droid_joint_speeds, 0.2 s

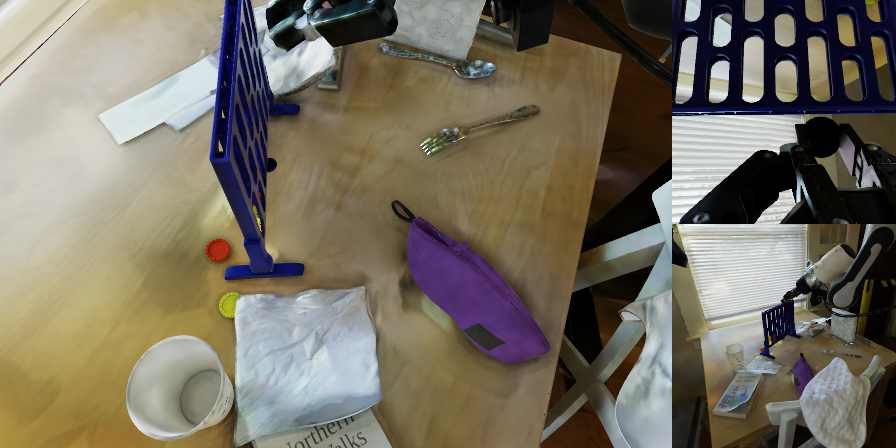R joints 38 30 -27 -123 -10 205 23, 724 178 285, 80 13 -58, -15 99 1, 29. Camera 657 484 531, 4 -45 -89, -100 -9 0

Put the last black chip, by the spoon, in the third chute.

[-0.05, 0.12, 0.03, 0.21, -0.06, -0.09, 0.05, 1.00]
